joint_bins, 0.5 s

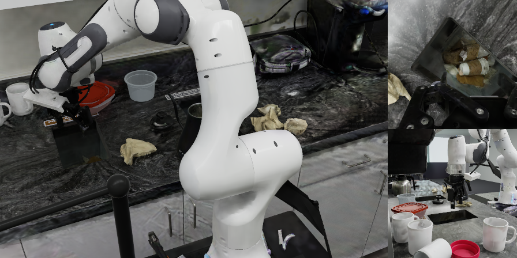R joints -2 30 29 -106 -19 131 86, 577 269 57, -1 0 -100, 77 64 -1, 88. Camera -609 353 864, 76 -31 -58, -38 -92 0

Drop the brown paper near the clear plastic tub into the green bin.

111 90 131 81 148 143 109 254
